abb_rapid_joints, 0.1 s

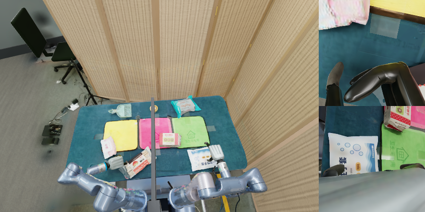R joints 3 -69 0 -95 -91 84 -9, 284 -367 127, 32 46 -83, 93 2 37, 104, tips -13 66 140, -17 158 142, -28 81 97, -43 83 85, -57 80 72. L joints -31 -78 12 -59 129 70 25, 287 292 21, 13 7 -99, 23 -97 -4, 103, tips 14 63 142, 19 156 142, 37 80 103, 46 81 82, 59 86 68. Camera -122 -18 1328, 57 -2 -82, -7 -100 -2
T_ROB_R: MoveAbsJ [2.8,-68.6,-0.5,-94.5,-91.2,84.1,-9.4], vmax, fine, tool0;
T_ROB_R: g_MoveTo 104.0;
T_ROB_R: Set_thumb [-13.1,66.2,140.2];
T_ROB_R: Set_index [-16.6,157.7,141.7];
T_ROB_R: Set_middle [-28.0,81.2,96.7];
T_ROB_R: Set_ring [-43.4,82.9,85.2];
T_ROB_R: Set_little [-57.4,80.2,72.2];
T_ROB_L: MoveAbsJ [-30.6,-78.5,11.9,-59.4,128.5,70.0,25.1], vmax, fine, tool0;
T_ROB_L: g_MoveTo 103.0;
T_ROB_L: Set_thumb [14.2,63.4,142.2];
T_ROB_L: Set_index [18.5,155.9,142.2];
T_ROB_L: Set_middle [37.4,80.2,103.0];
T_ROB_L: Set_ring [45.7,81.2,82.0];
T_ROB_L: Set_little [58.9,85.8,67.7];

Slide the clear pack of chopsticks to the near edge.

T_ROB_L: MoveAbsJ [-27.7,-76.9,12.5,-65.0,128.8,68.5,30.3], vmax, fine, tool0;
